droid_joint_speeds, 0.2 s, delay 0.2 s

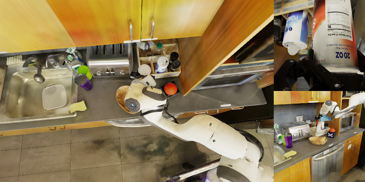R joints 15 35 20 -75 -64 117 90, 774 266 257, 63 -42 -66, 55 84 0, 70. Camera 435 425 1095, 28 -9 -96, -33 -95 -1

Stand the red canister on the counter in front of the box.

[0.03, 0.11, -0.08, -0.11, -0.11, 0.14, 0.20, 0.66]
